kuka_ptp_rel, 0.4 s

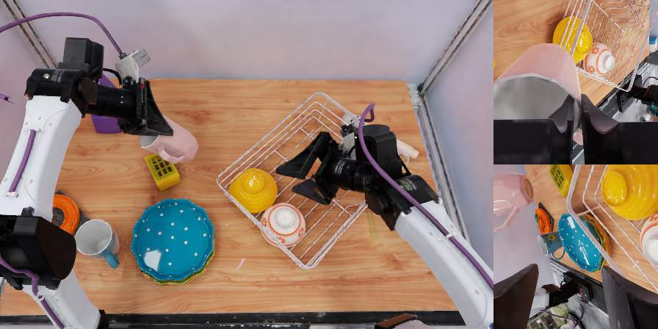R joints 18 77 62 -26 -29 58, 310 -95 229, 48 65 -58, -21 -56 -80, 66. L joints -3 109 112 -66 43 -7, 403 169 263, 30 -70 -65, -23 -71 66, 6. Camera -14 13 891, 47 -2 -88, 0 -100 2

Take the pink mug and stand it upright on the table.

R: PTP_REL {A1 6.46, A2 2.51, A3 5.44, A4 -9.17, A5 12.74, A6 1.17}
L: PTP_REL {A1 2.35, A2 6.58, A3 10.33, A4 -7.72, A5 -10.89, A6 12.53}
L: GRIP(0.0)
